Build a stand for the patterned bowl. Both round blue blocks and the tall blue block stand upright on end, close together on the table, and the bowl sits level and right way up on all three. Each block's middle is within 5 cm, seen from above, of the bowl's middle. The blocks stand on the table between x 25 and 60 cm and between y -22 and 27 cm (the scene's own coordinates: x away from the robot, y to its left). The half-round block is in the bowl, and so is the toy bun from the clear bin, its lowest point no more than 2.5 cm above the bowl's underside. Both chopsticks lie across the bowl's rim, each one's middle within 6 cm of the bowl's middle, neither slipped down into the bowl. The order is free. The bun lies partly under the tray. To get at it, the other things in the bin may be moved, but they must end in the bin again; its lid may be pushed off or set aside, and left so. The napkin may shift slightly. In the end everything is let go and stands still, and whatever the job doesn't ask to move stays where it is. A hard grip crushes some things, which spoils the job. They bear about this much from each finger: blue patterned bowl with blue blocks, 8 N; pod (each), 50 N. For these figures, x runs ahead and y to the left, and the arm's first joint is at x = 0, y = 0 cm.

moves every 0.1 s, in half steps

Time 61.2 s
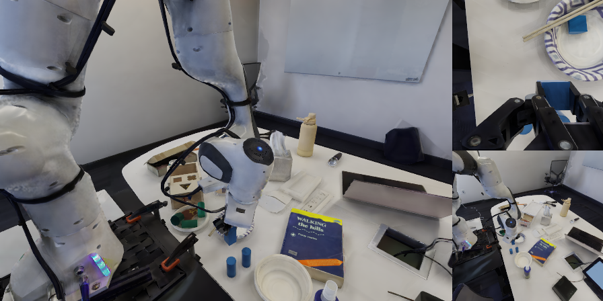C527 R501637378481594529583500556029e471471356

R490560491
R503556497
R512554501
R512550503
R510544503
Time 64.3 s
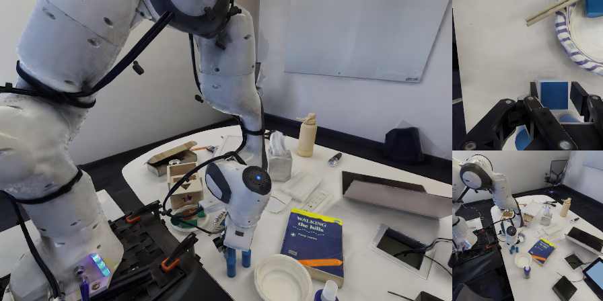C527 R502653377481594529584500554043e483483357

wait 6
R505470491
R511442482
R523420498492504508493
R515424504490506512493
R515414529484510520495
R511422551476514527493
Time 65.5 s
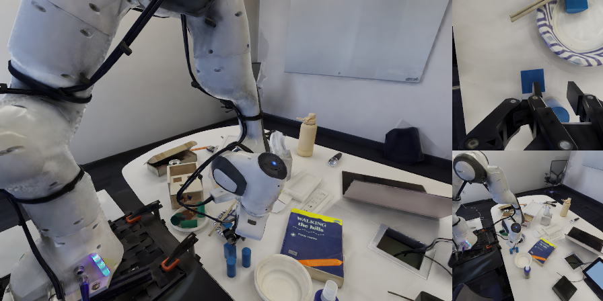C527 R509644377477594525585506553035e478478359

R517432565470516533493
R517448557474516528495
R527466559472516527500
R533478555469516529500
R531488544470514527500
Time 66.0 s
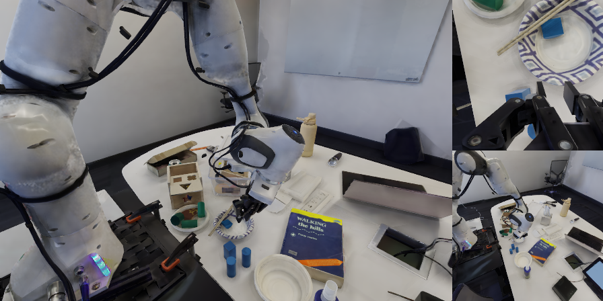C527 R514635391464592515586526544028e472477369

R539508548466514526500
R542524551463514529500
R536530541466512526500
R541546540464512525500
R538554535463510523500
